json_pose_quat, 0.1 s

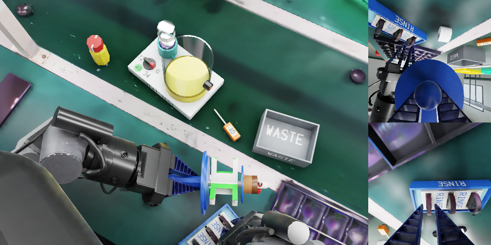R 281 -120 44, 1 22 -98, -100 5 0, 23. L 275 -2 147, 51 -63 -58, 71 69 -14, 22. Camera 188 -68 869, 21 24 -95, 75 -66 0
{"right": {"position": [0.281, -0.120, 0.044], "rotation": [0.079, -0.685, 0.720, 0.074], "gripper": 0.023}, "left": {"position": [0.275, -0.002, 0.147], "rotation": [0.394, 0.317, 0.831, -0.232], "gripper": 0.022}}

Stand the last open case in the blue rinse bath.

{"right": {"position": [0.282, -0.120, 0.046], "rotation": [0.080, -0.685, 0.720, 0.072], "gripper": 0.024}, "left": {"rotation": [0.393, 0.317, 0.832, -0.231], "gripper": 0.000}}
